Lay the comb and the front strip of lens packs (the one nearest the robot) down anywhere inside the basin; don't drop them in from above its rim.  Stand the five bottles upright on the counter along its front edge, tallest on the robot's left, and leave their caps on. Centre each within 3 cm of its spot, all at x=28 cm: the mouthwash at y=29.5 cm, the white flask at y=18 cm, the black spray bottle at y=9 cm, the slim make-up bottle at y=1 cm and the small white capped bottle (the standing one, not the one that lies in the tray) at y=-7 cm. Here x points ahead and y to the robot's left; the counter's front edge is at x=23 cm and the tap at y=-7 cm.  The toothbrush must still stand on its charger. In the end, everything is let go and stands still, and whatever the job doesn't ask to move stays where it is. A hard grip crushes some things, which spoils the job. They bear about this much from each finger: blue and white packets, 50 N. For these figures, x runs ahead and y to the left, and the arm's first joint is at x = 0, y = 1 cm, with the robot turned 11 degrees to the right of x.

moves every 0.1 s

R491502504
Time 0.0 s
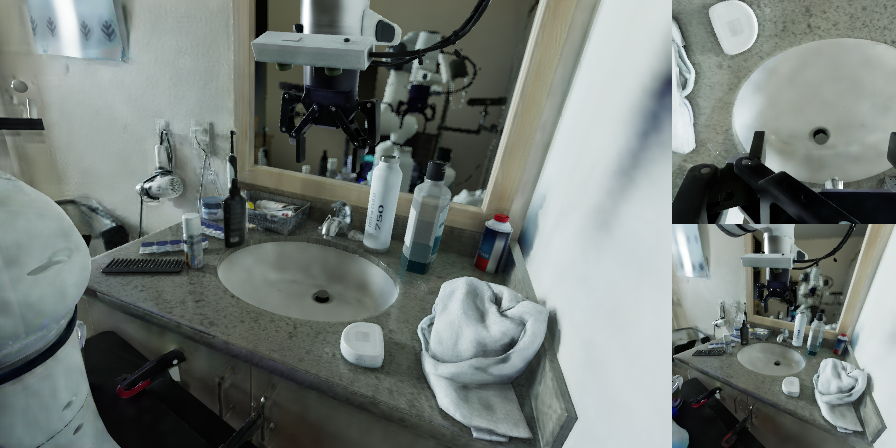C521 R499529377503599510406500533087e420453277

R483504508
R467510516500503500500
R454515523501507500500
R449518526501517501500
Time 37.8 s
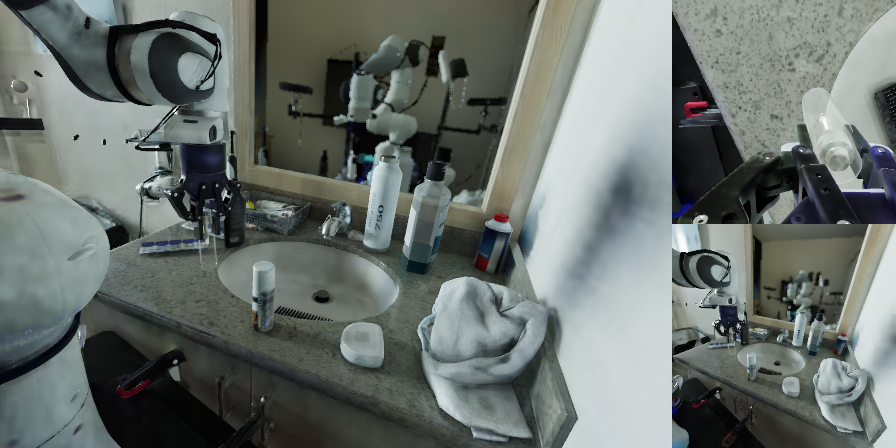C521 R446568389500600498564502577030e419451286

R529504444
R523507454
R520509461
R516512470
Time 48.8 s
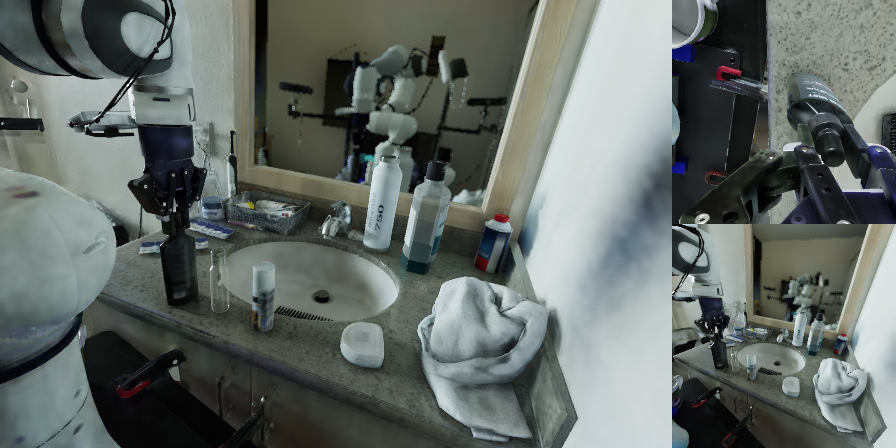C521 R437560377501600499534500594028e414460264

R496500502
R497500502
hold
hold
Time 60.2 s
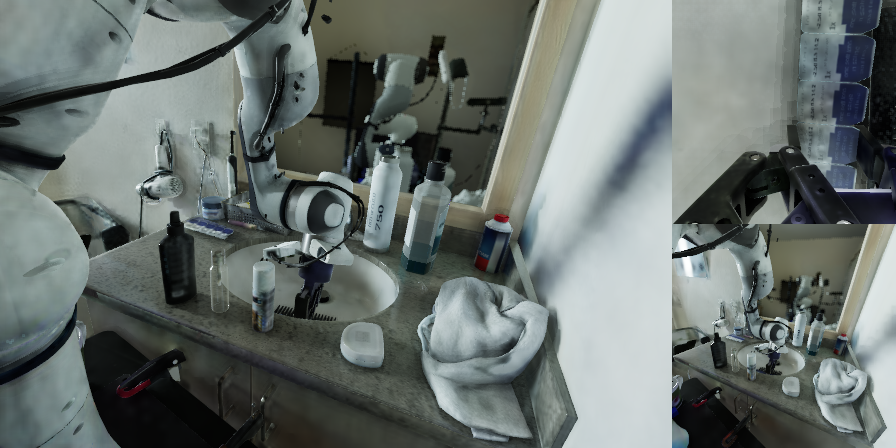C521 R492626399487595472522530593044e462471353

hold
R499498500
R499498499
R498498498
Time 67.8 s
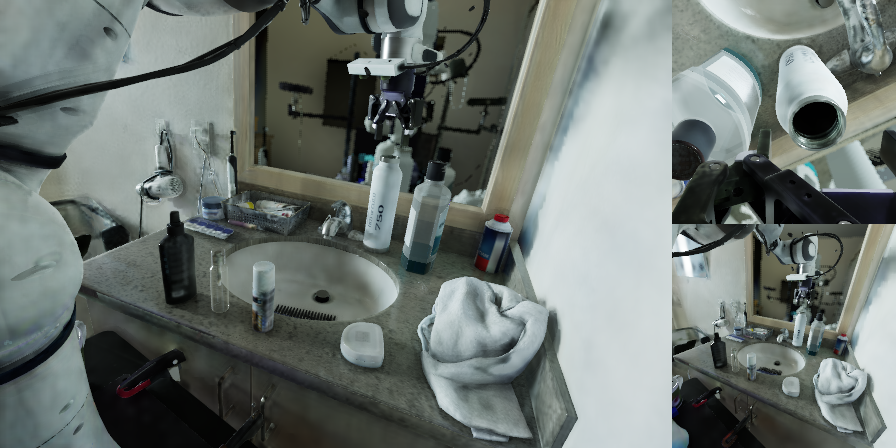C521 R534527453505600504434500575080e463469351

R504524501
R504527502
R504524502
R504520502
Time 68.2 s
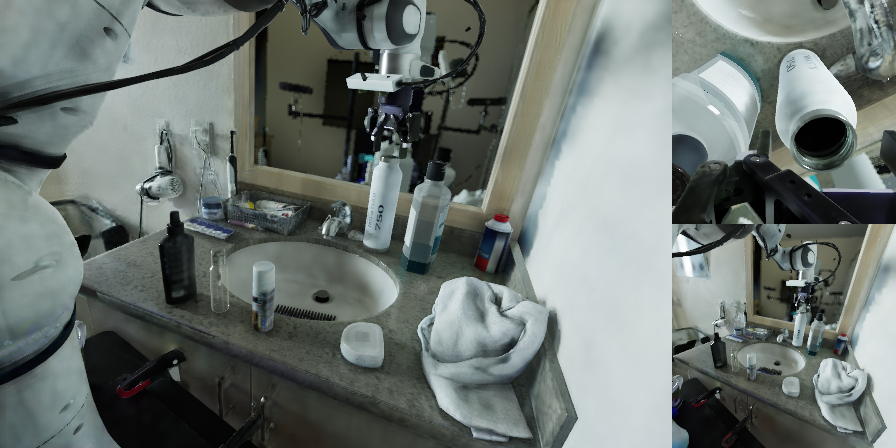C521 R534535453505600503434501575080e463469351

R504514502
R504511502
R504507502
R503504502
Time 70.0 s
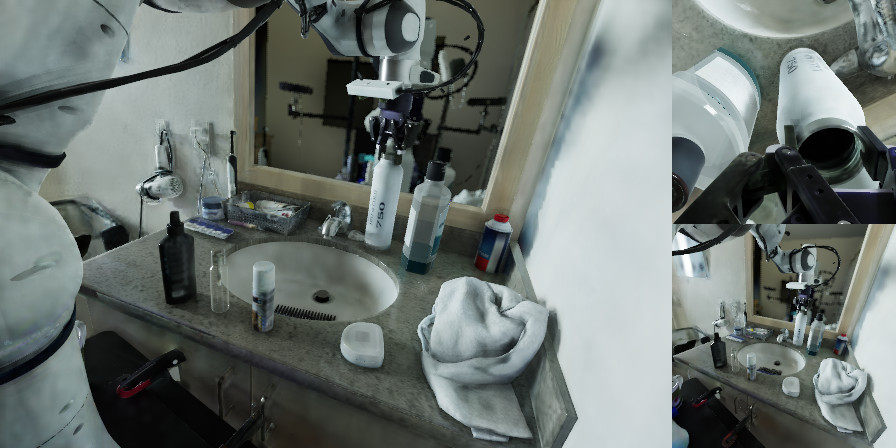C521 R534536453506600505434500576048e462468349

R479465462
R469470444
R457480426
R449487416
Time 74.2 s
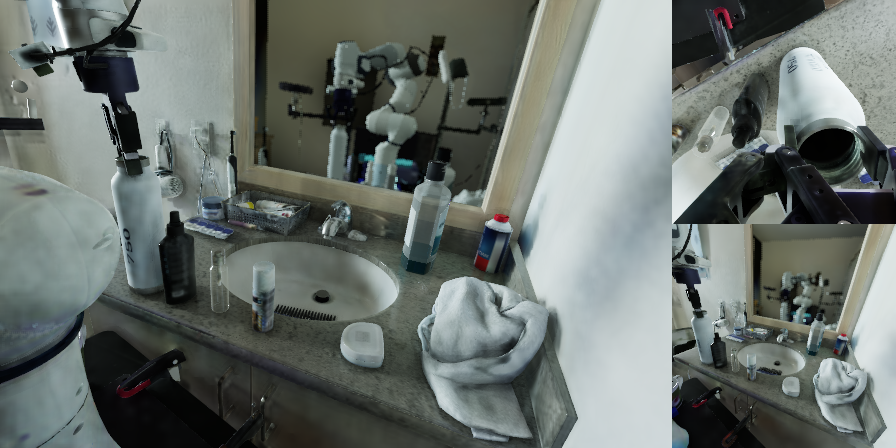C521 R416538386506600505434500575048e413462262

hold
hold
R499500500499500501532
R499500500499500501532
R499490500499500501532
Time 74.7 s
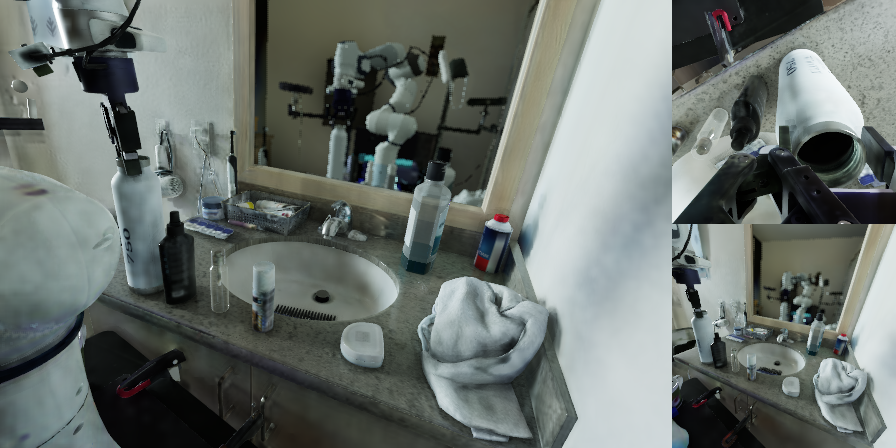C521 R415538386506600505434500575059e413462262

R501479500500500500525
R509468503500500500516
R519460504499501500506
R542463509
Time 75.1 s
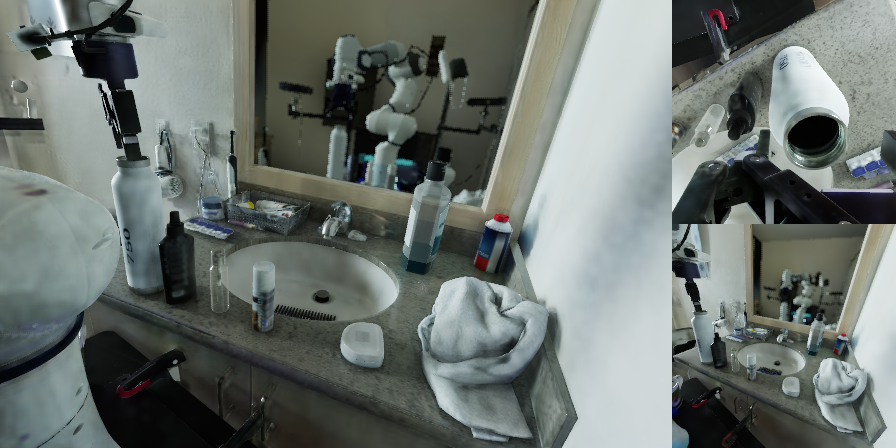C521 R416532388504600507435498576080e413461263

R562468513
R579479518498499498500
R588487521497498498500
R591491525497498498500
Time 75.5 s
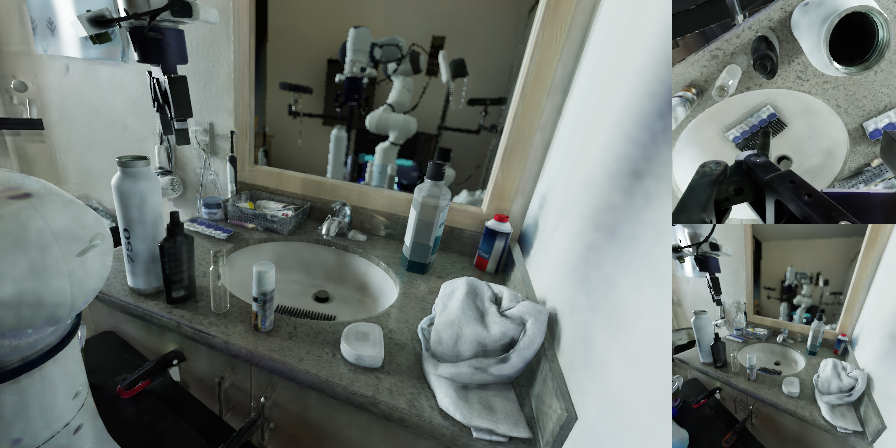C521 R436526393505600507436498577079e414457270

R592493528498498498500
R592493530498498498500
R593493530499497498500
R594492530499497497500
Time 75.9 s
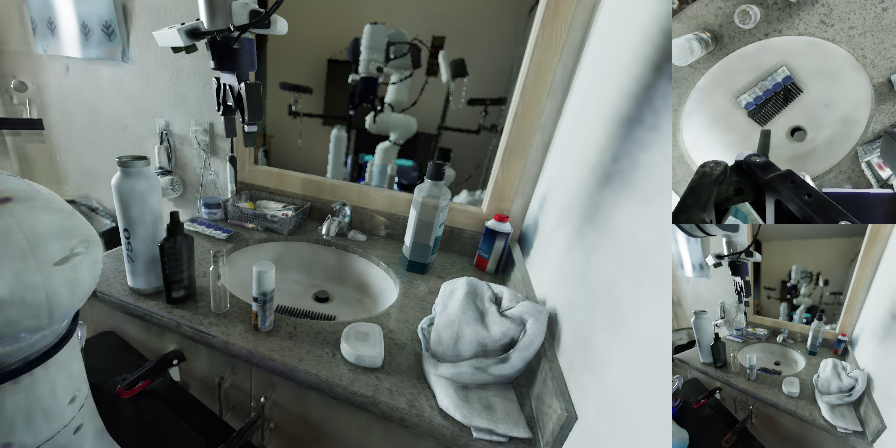C521 R461526402505600507436498577079e419451284

R594492529499497497500
R595492529499498497500
R595491529499498497500
R596491529499497497494
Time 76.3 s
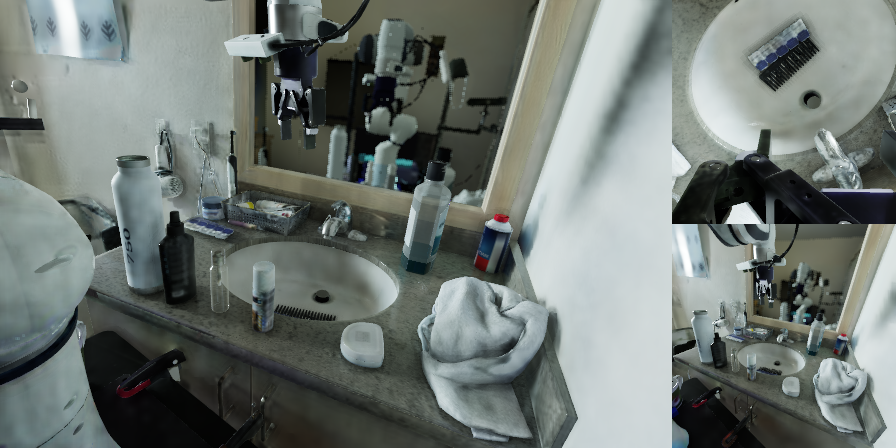C521 R486526411506600508436497577079e428448299

R597491528498497497494
R598491528498497497495
R599490528498498497500
R599490528499498497500
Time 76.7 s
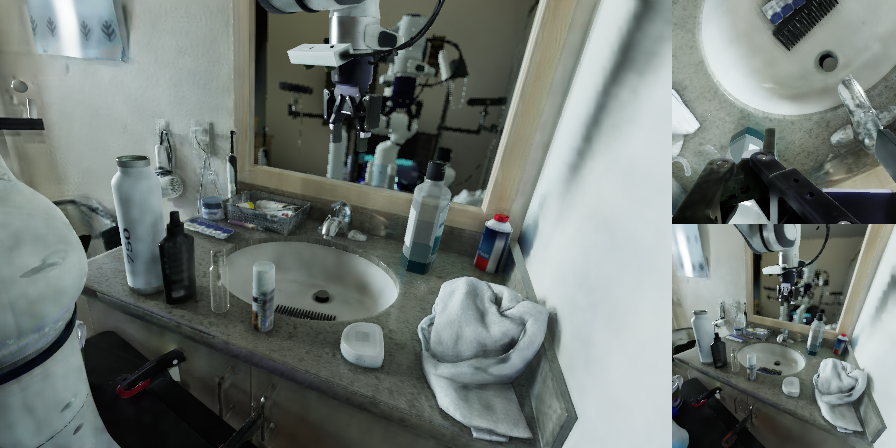C521 R511526420506599509436497577073e440449315

R599490527498497497500
R596489525498497498500
R592489523498497499500
R582488521498498500500
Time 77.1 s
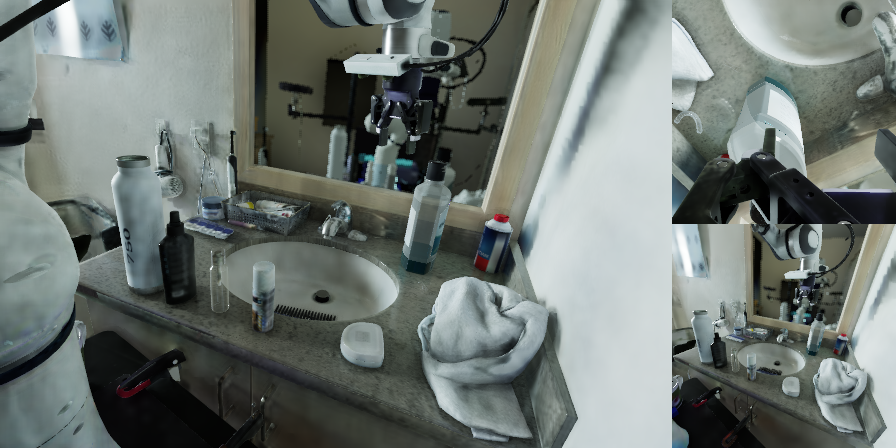C521 R536526429508599509436499577073e453455330

R575487518
R563487515
R555486512498498500500
R543487507498497499500
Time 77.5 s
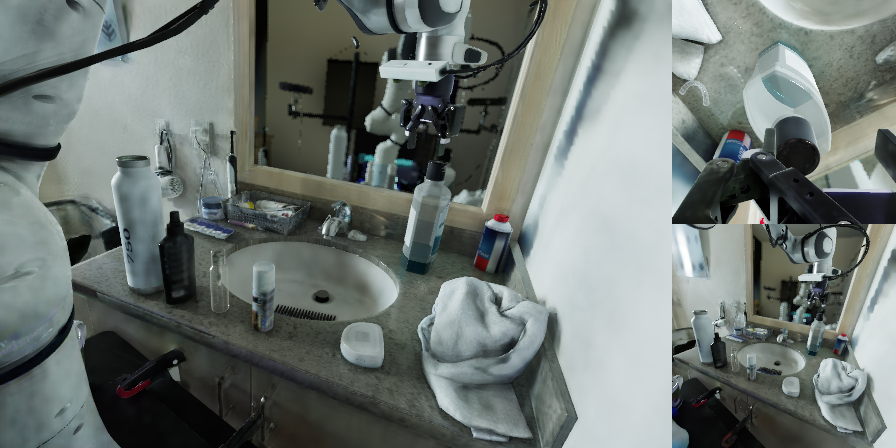C521 R552527435508599508436499577073e464464342

R536487504499497499500
R525486499
R518485495
R514484492
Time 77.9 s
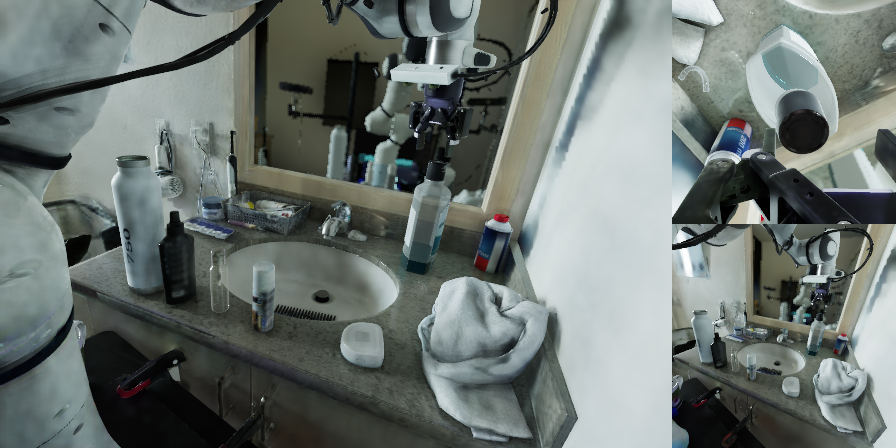C521 R556527438508599508436499577073e468469346

R511484490
R510484489
R509487491
R506492494
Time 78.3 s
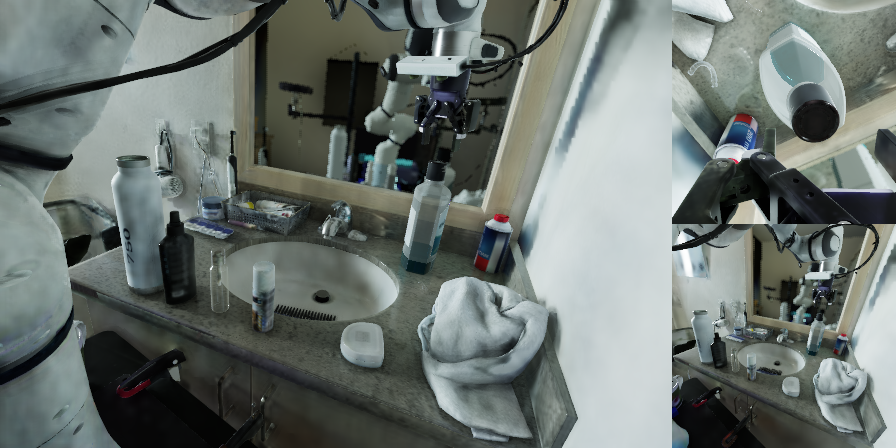C521 R559524436508599507435500576073e469469346

R503498498
hold
R499503501
hold
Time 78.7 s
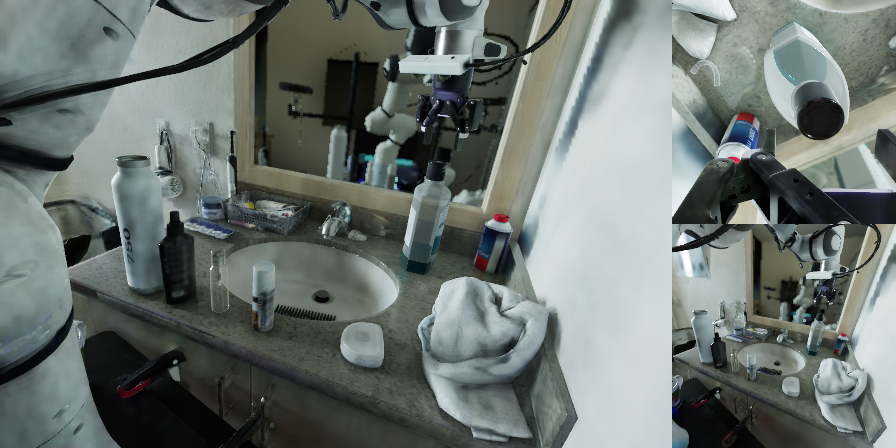C521 R559524436508599507434500575073e470470346

hold
hold
hold
hold
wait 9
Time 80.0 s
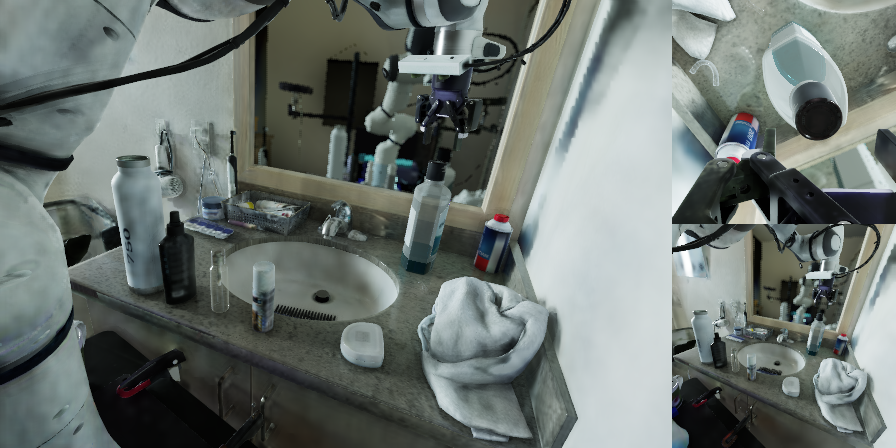C521 R559523436508599507434500575074e470470346

hold
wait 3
R501511500
R503521501
R502531500
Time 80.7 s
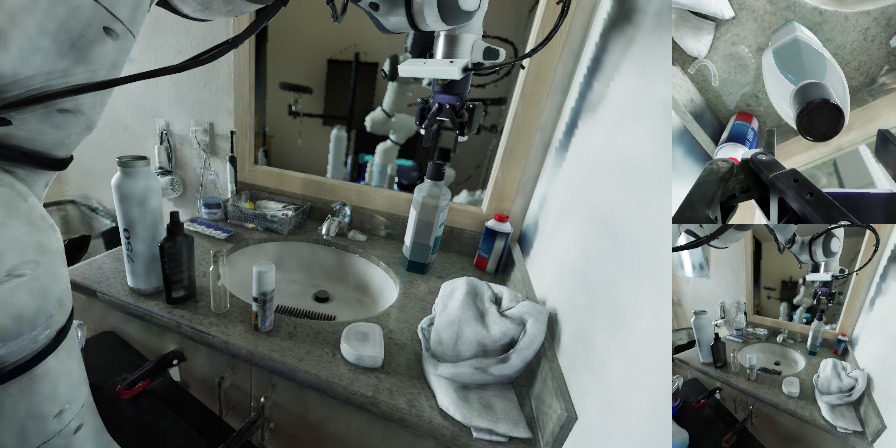C521 R560526436508599508434500575074e470470346

R501536500
R500533499
R499527499
R498519499
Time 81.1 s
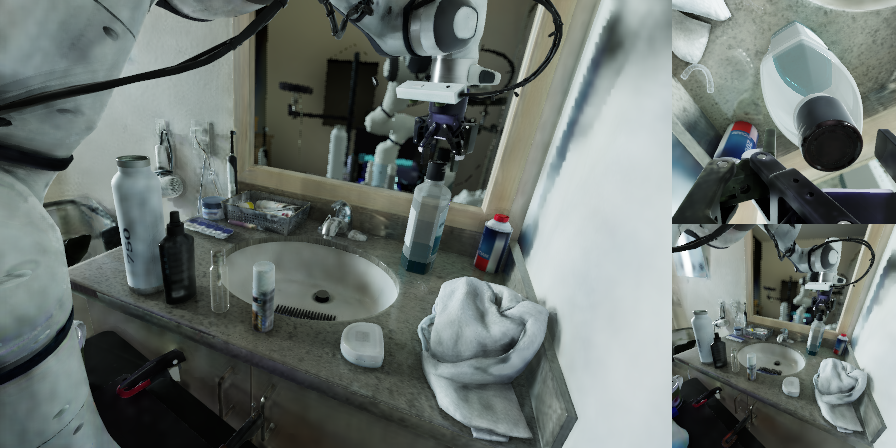C521 R560536436508599507434500575074e470470346

R498514500
R498508500
R498505499
R499502499500500500460
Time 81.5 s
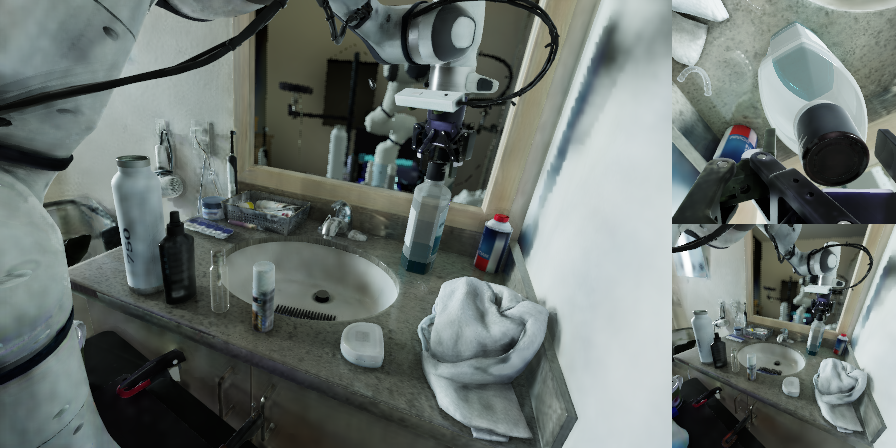C521 R560539436508599507434500575072e469470346

R499500499500500500460
R499500499500500500460
R499500499500500500460
R499500499500500500460
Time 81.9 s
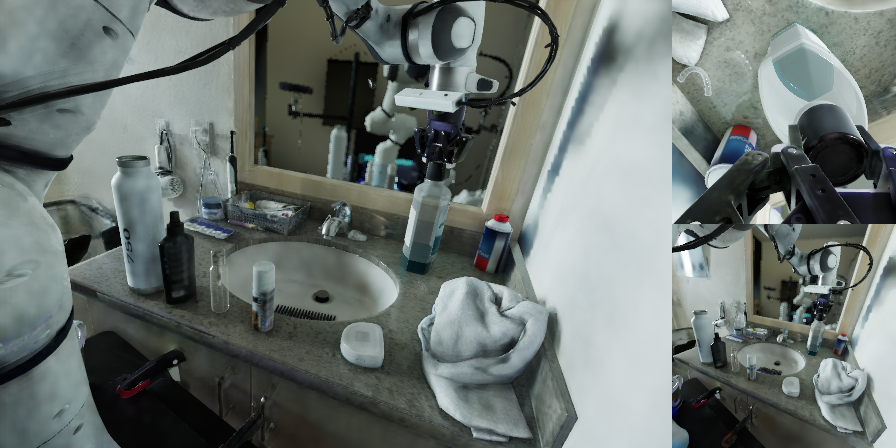C521 R560539436508599507434500575041e469470346

R499500500500500500460
R499500500500500500460
R499500500500500500460
R499490500
R499479500
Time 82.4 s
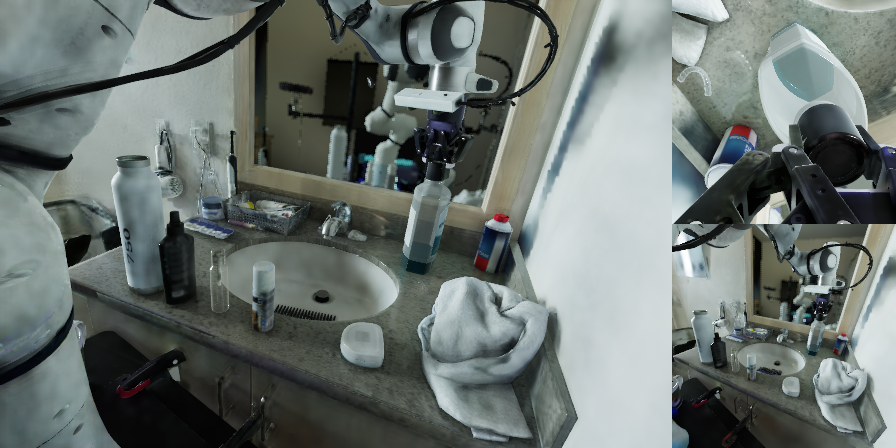C521 R560538436509599508434500575041e469469346

R490470494
R480463487
R461466475
R443474463499498501490
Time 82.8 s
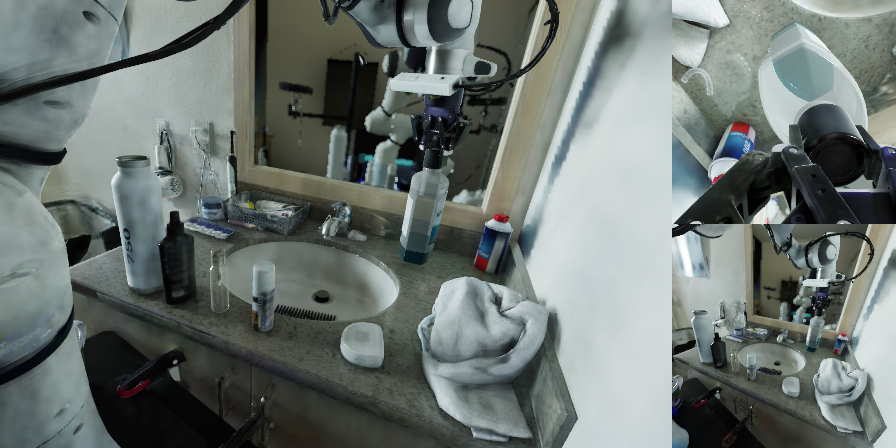C521 R555531434508599509434499575041e464464341

R428483452498494501490
R420490445499490500490
R415494446499484498490
R411497449500479498490
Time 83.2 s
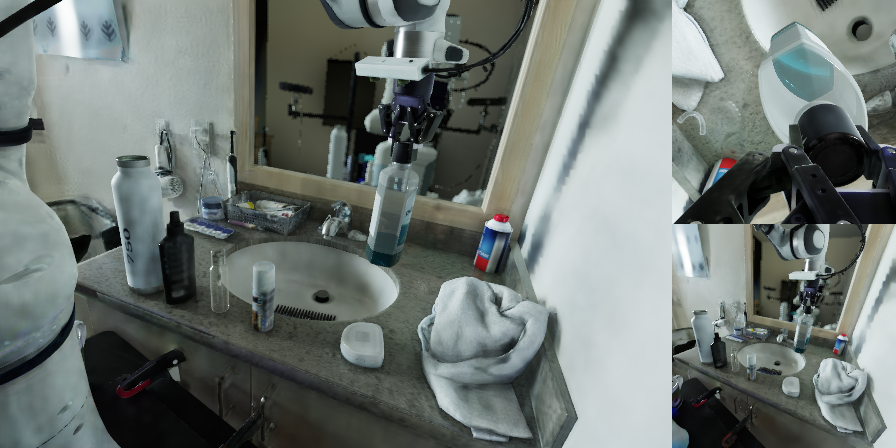C521 R533528421505600508428498569041e450453326

R407497459500475497490
R406496468501472497490
R406495479501471496490
R408495487501471496490
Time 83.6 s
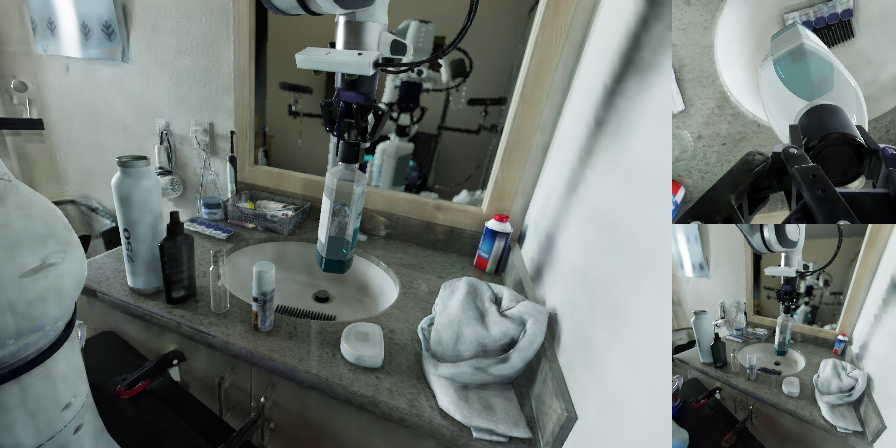C521 R504529411502600508412498548041e436448308

R410494495502471496490
R412494501502471496490
R413493507503471497490
R413492512503472498490
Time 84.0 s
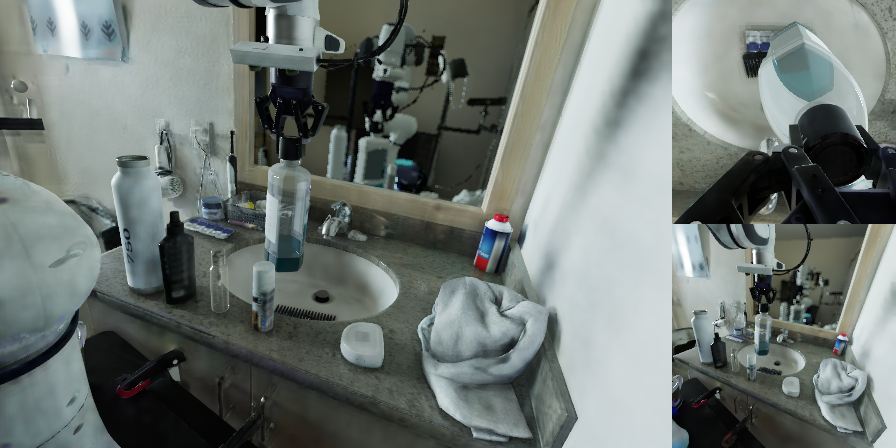C521 R476529410501600509402499522041e427448296

R414491517503472498490
R415491520502472498490
R416491522502471499490
R416491523502471499490
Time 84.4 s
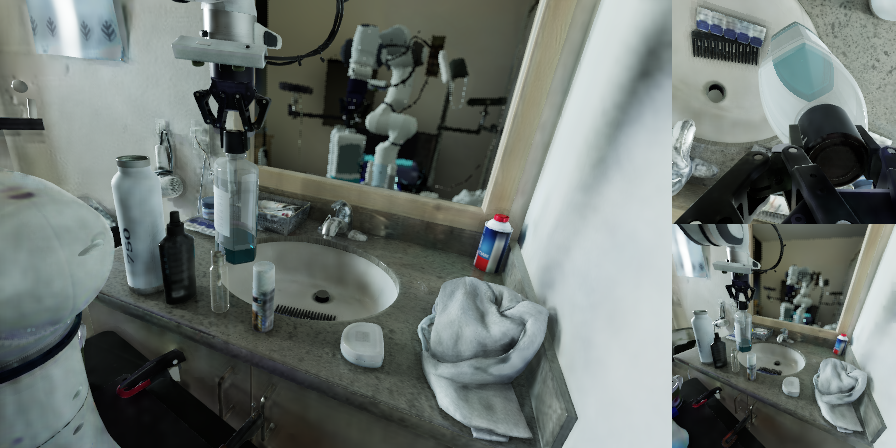C521 R448530414499600509400499494041e425449290

R415491522502471499490
R414491521502472499490
R413491518502472500490
R412491516502472500490
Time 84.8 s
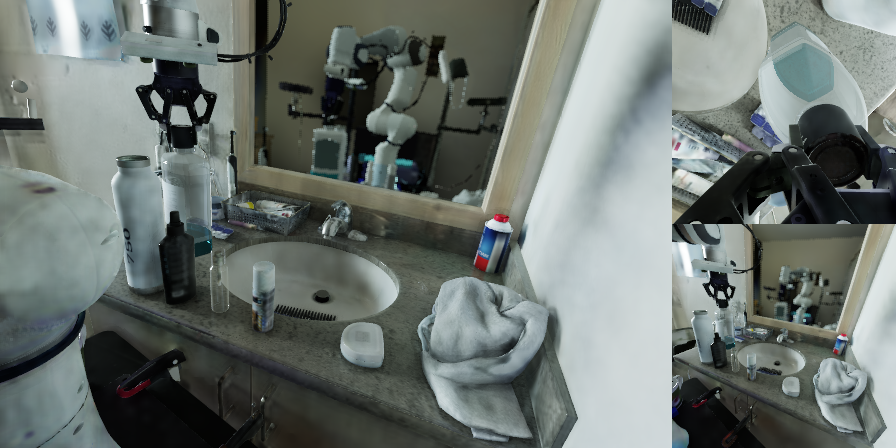C521 R421530415496599509405500467041e425449290

R416491509501474500490
R419491503501477500490
R433491490501482500490
R446490478501485501490
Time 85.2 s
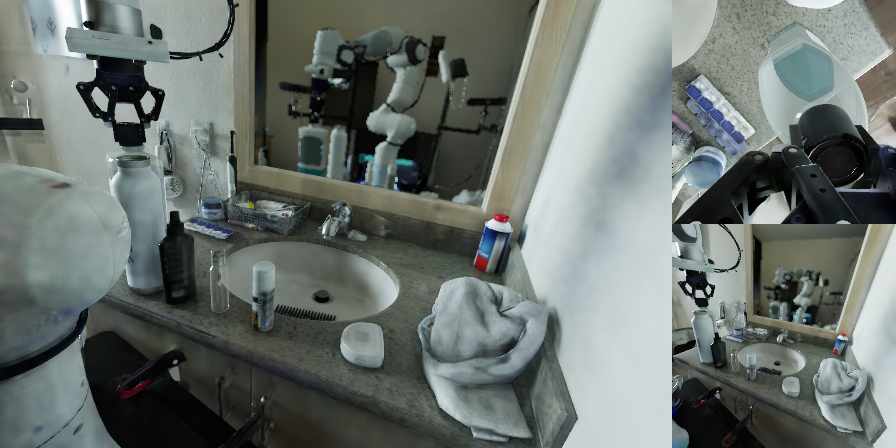C521 R398531411495599509414500449041e425449288

R462492471501489501490
R473494464501492500490
R481497465501495500490
R484499468501496499490
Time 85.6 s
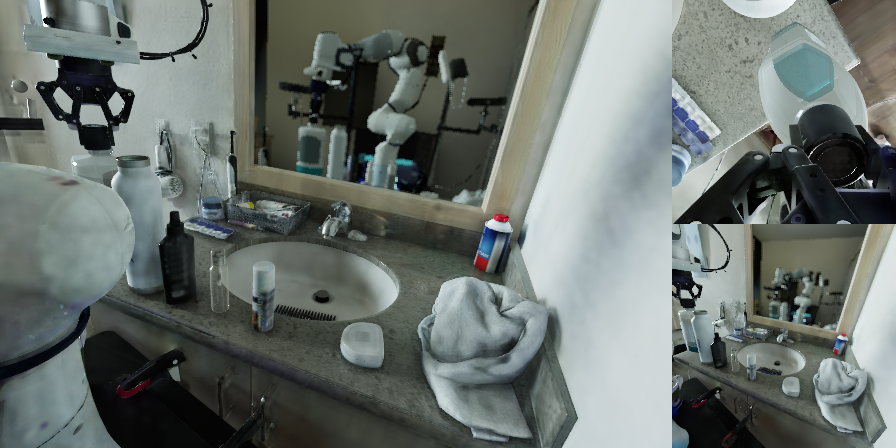C521 R390532402493599508418499443041e425451281

R488503477501497499490
R491505484
R493506493
R493505499
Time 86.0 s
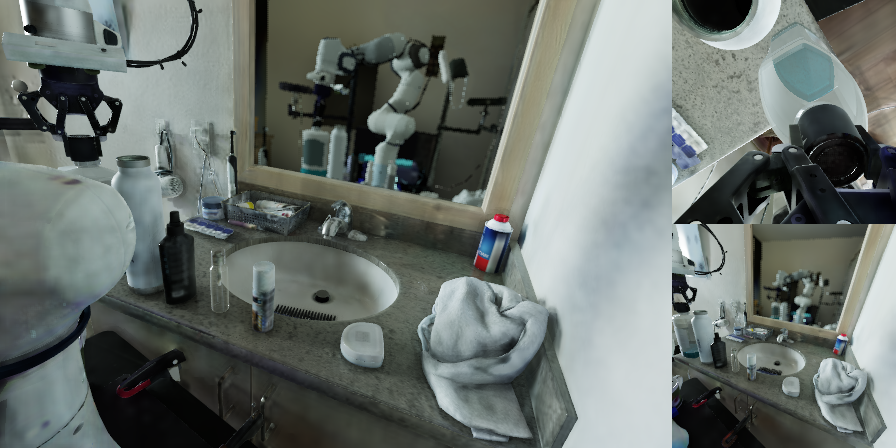C521 R389536395494600507418499442041e426453276

R493503504
R493502506
R492500506
R493501506
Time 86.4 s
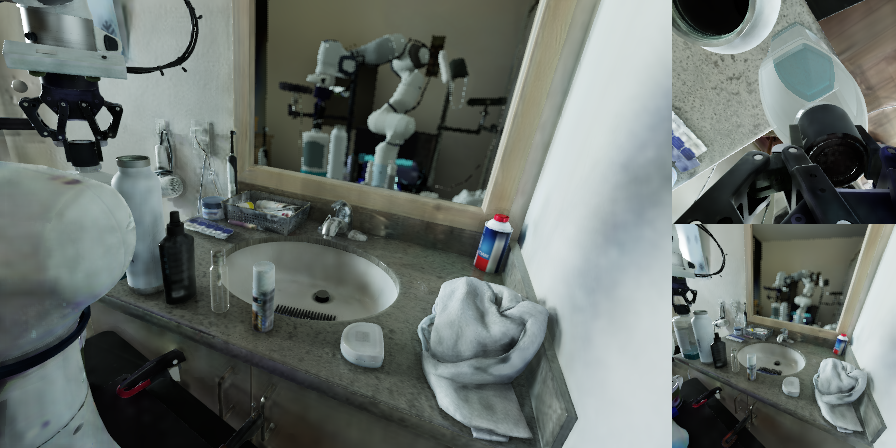C521 R389538395494599508418499443041e426453276

R493501505
R493501505
R493501505
R493501505
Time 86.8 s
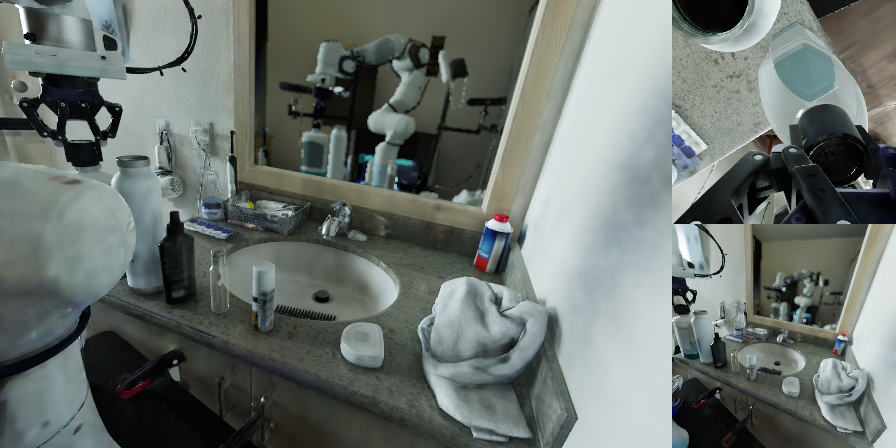C521 R389538396494599509418500442041e426453275

R494501504
R496501503
R498501503
R498501503
R499501503
